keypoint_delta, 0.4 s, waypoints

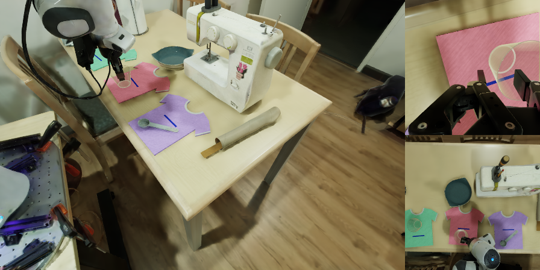R -322 461 678, -13 95 27, -40 -30 87, 40. Camera 552, 1 78 62, 100 -1 0

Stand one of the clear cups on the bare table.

R497524508503502497499499504
